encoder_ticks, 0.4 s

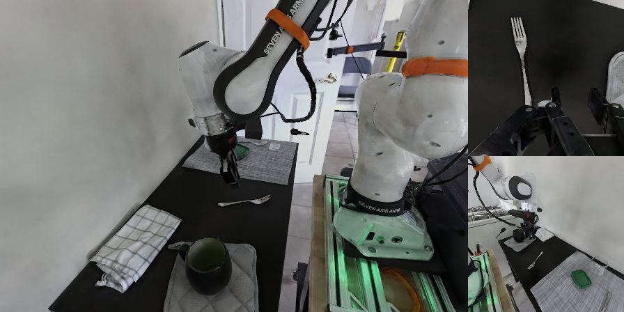R joints 16 -12 -9 -156 -7 133 -2, 341 33 162, -18 -9 -98, -26 96 -4, 32. Camera 176 502 556, 28 -80 -54, -95 -30 -4
2232,1907,1945,273,1964,3565,2025,32

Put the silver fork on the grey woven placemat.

2196,2111,1901,383,1955,3565,1894,33
